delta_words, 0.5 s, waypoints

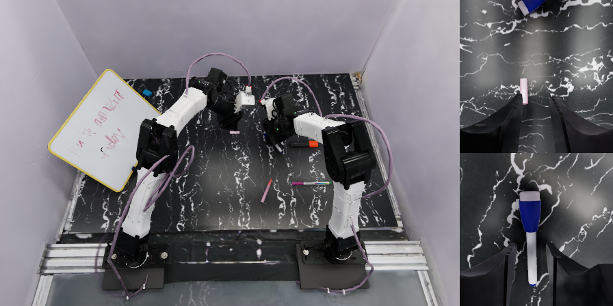R 171 944 622, -26 86 44, 86 -1 51, 34. L 25 879 644, 70 71 1, 2 0 -100, 30. Camera 970, 0 86 51, 100 0 0

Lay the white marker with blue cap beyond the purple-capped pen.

R down 10 near 3 tipnear 1 ccw 1 open 1 L open 1
